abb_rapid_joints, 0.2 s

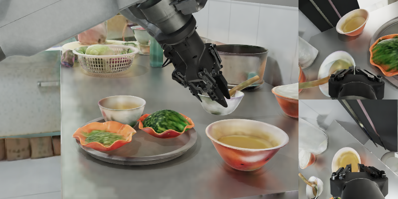R joints 139 -41 -156 100 131 -30 70, 593 -357 193, 61 12 -79, -53 -67 -51, 23. L joints 155 74 -80 -51 -58 -10 26, 677 -13 82, 30 -64 -71, -92 0 -39, 6. Camera 287 -1006 413, 21 93 -30, 97 -22 1
T_ROB_R: MoveAbsJ [139.0,-40.7,-155.7,99.6,130.6,-29.6,70.5], vmax, fine, tool0;
T_ROB_R: g_MoveTo 22.7;
T_ROB_L: MoveAbsJ [154.9,73.9,-80.4,-51.3,-57.5,-10.4,26.5], vmax, fine, tool0;
T_ROB_L: g_MoveTo 5.9;

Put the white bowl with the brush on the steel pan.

T_ROB_R: g_MoveTo 23.8;
T_ROB_L: MoveAbsJ [154.8,73.8,-80.4,-51.5,-57.5,-10.5,26.1], vmax, fine, tool0;
T_ROB_L: g_MoveTo 0.0;
